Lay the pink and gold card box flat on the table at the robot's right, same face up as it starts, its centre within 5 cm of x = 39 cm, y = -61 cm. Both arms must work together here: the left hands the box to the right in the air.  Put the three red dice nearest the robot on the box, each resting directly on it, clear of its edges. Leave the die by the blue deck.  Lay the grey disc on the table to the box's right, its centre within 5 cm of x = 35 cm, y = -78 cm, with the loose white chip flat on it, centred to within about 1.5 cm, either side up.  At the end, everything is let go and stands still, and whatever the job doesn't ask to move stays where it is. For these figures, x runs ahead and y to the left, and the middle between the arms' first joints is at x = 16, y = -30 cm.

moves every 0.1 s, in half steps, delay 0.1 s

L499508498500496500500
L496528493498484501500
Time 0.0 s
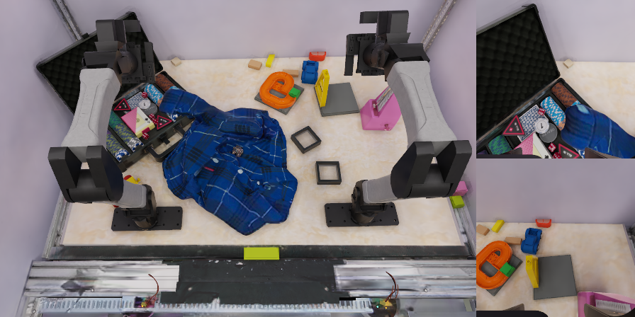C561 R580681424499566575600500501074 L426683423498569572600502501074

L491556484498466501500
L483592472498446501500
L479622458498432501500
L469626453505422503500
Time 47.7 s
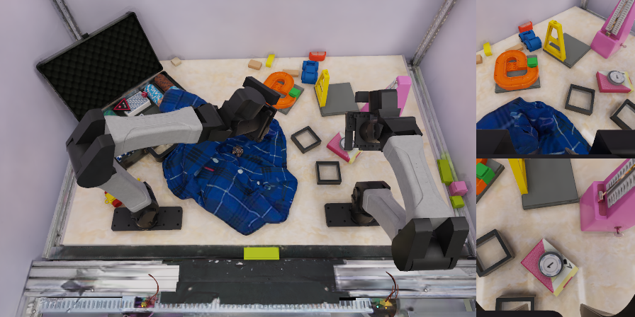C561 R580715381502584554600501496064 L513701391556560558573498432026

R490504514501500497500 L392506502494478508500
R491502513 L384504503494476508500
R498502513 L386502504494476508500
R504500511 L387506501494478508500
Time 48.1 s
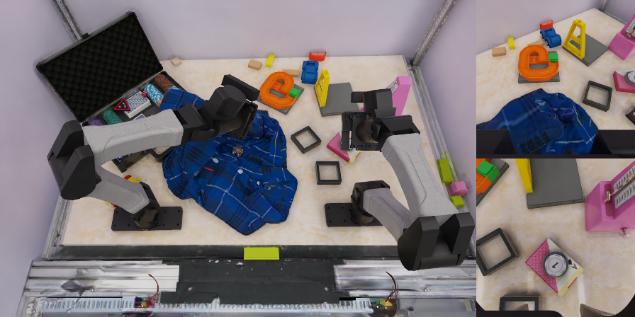C561 R579715382501584554600500497064 L498700393549559564580497441026

R504500511 L386512498493478511500
R503500510 L386514496491478511500
R503500510 L389514495491478511500
R503500510 L389516493490480509500
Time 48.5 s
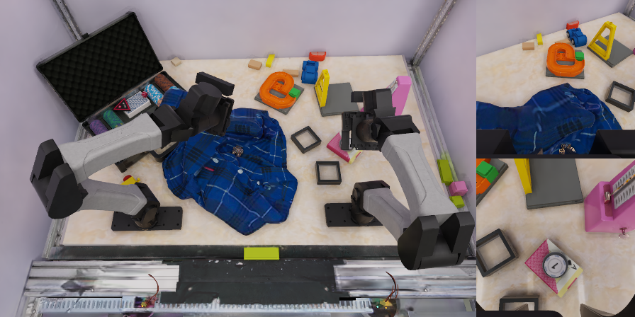C561 R579715382502584554600500496064 L483698396540559570588497452026

R500500506 L390518488490482509500
R499500504 L393522485488484510500
L398524481488488510500
L403528478488492510500
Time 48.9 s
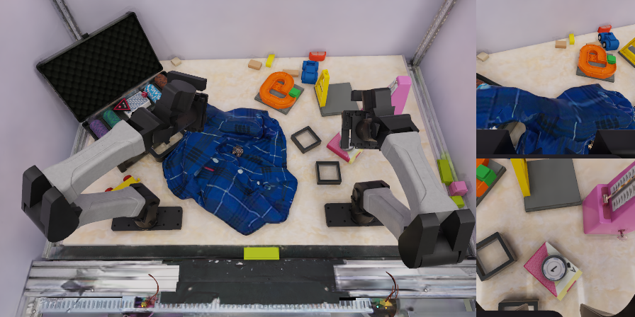C561 R579715383503584555600500495064 L466698399529559576594497467026

L407530477486494510500
L410532473486496510500
L414534472486496509500
L413536470487496506500
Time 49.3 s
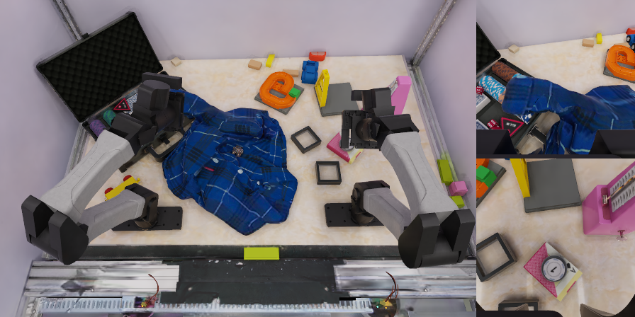C561 R579715383503584555600500495064 L450699399518560578598498478026

L417536469487498506500
L422536472487500504500
L433534473487502504500
L458530473488508502500
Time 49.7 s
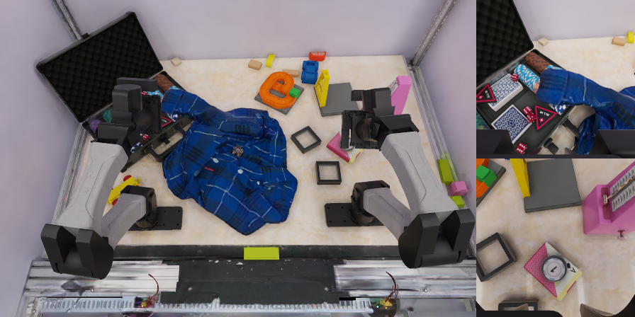C561 R579715383503584555600500495064 L433702399508561579600500491026

L473526475490510501500
L480524475492512500500
L476522478492508500500
L481522479491508499500
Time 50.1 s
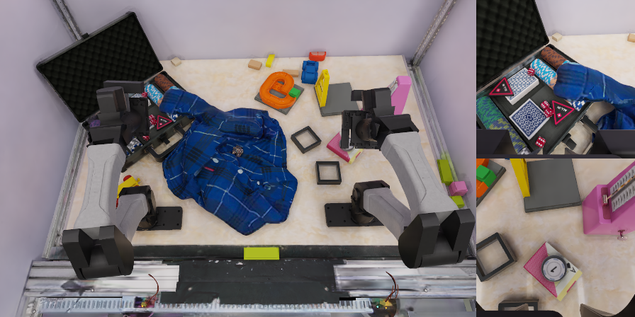C561 R579715383503584555600500495064 L426703398505562578600500493026

L490520480491508499500
L494520481491508499500
L496522480489508499500
L494524481489508497500
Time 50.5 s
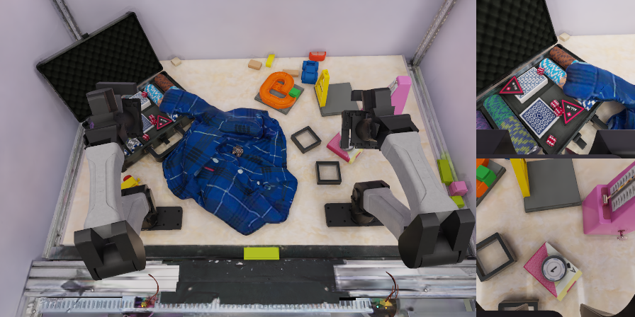C561 R579715383503584555600500495064 L423703398504562579600501494026

L494524481489506497500
L497522482491506497500
L505522482491508497500
L509522482491508497500
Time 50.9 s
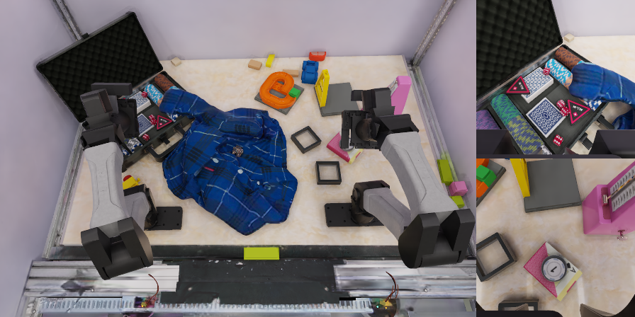C561 R579715383503584555600500495064 L420703397503561579600502495026

L512522484491508497500
L512520484491508497500
L510520484491508497500
L510518484491506497500
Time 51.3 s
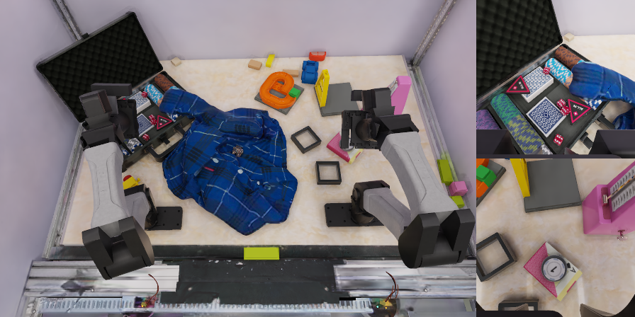C561 R579715383503584555600500495064 L420704397504561579600502494026

L510518484491506497500
L507514487492504496500
L504508492
L501504497
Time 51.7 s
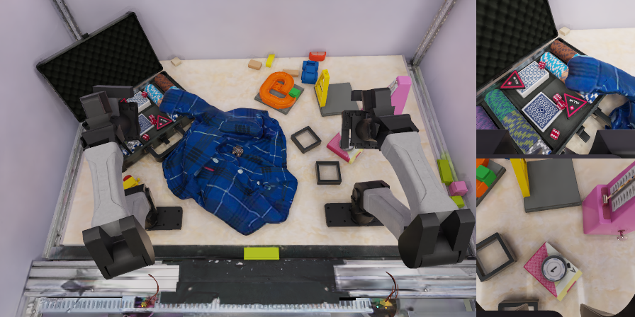C561 R579715383503584555600500495064 L421706395506564576600500492026

hold
hold
hold
R501504504 L502504506501484502507
R502506508 L504508507501470502507
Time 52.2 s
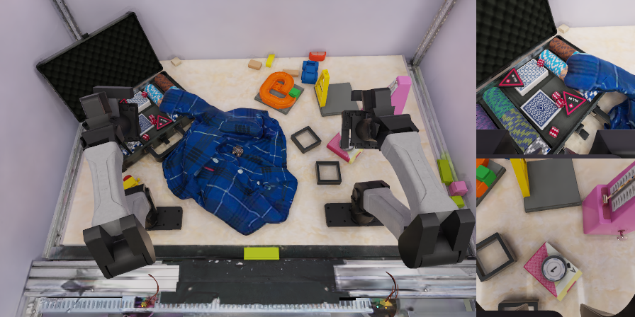C561 R579715383503584555600500495064 L421706395507565576600499492030

R502510512500502500500 L504512511501456502500
R503508518 L491508519505442503500
R503506522 L481498527511434503500
R502502527506502500500 L478494530514430504500
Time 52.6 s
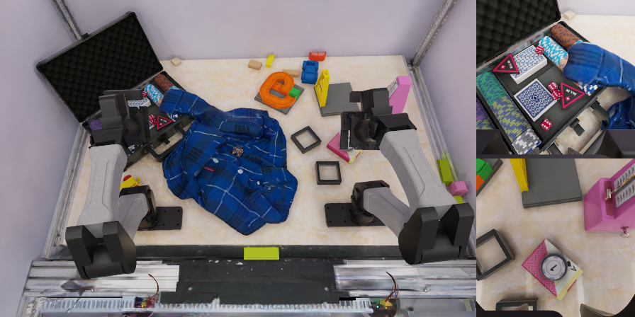C561 R579718383503585552600499495064 L425712394496570572600500506034

R502502527507502502500 L476492530516428503500
R503502529507502502500 L478496530516428503500
R503504529507500502500 L480496529518426503500
R503504529507500502500 L484492530520428502500
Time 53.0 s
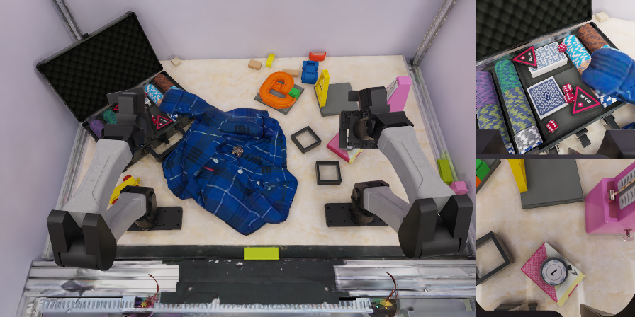C561 R579720385504586551600499495064 L425715395475571566595503532034

R504504528508500500500 L487486531521428502500
R504502528508500500500 L487480533523430501500
R504502528508500500500 L492472534525432501500
R504502528508500500500 L494470535526434502500
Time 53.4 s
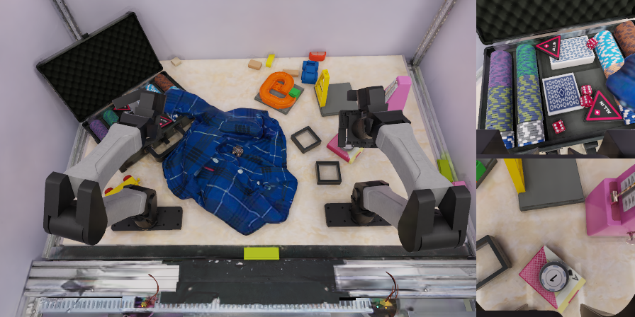C561 R579722387504586551600499494064 L424720397455571555581507558034

R504502528508500500500 L497476530523434501500
R504504528506500500500 L498480528521436502500
R504514528507500502500 L493490525521452502500
R504524528507500502500 L489500524521468502500
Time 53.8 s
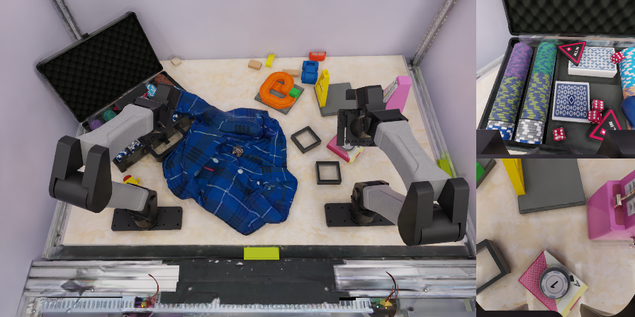C561 R579724389504586551600499494064 L424721399441569541562507578034

R505520524506498500500 L490496522520482502500
R503516524508498500500 L490502522517488501500
R503510529511498501500 L490510522515492502500
R504506526511498501500 L493508523515492502500
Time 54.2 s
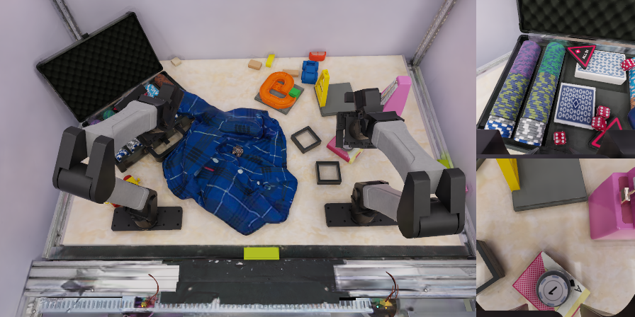C561 R579728390504586550600499494064 L423723399439568540559506581034

R503508522509498501500 L494506527515494502500
R503506522509498501500 L495502531517494501500
R502504520509498501500 L494500529517494501500
R502506520507498502500 L494502527515496502500
